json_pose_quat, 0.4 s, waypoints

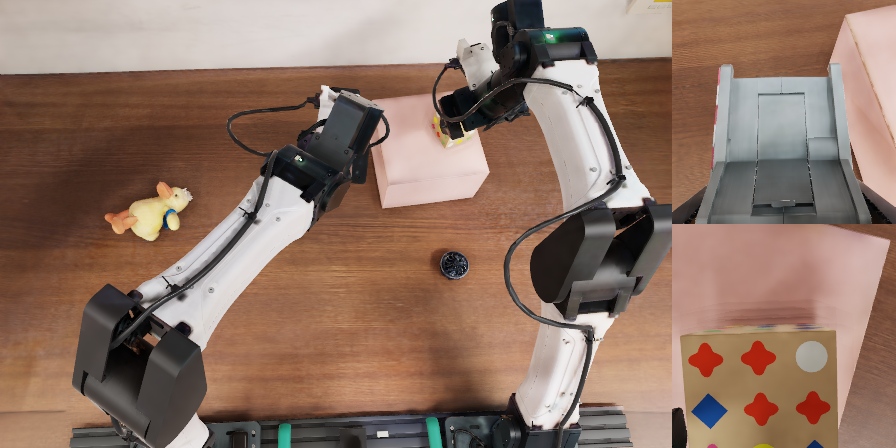R 501 -214 158, 32 10 -94, 33 -94 1, 87. L 438 14 178, 67 -7 -74, -13 -99 -2, 53. Camera 68 27 788, 37 -1 -93, -4 -100 0
{"right": {"position": [0.501, -0.214, 0.158], "rotation": [0.023, -0.971, -0.167, -0.167], "gripper": 0.087}, "left": {"position": [0.438, 0.014, 0.178], "rotation": [0.013, 0.930, -0.063, 0.363], "gripper": 0.053}}

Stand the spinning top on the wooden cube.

{"right": {"position": [0.466, -0.208, 0.194], "rotation": [0.031, -0.969, -0.171, -0.178]}, "left": {"position": [0.465, -0.027, 0.194], "rotation": [0.018, 0.926, -0.053, 0.373], "gripper": 0.012}}
